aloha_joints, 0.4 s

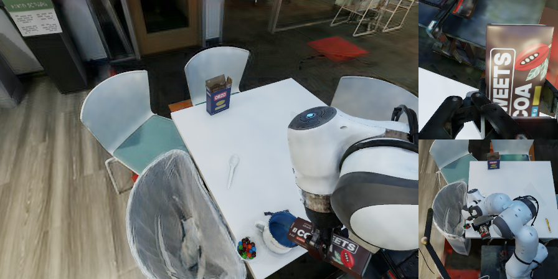R joints 34 13 4 -136 7 120 12, 271 247 160, -46 -20 -86, -35 94 -3, 64. Camera 286 562 672, 59 -29 -76, -43 -90 2
[0.586, 0.230, 0.077, -2.380, 0.126, 2.096, 0.201, 0.72]

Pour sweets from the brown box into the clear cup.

[0.581, 0.220, 0.080, -2.390, 0.159, 2.106, 0.164, 0.27]
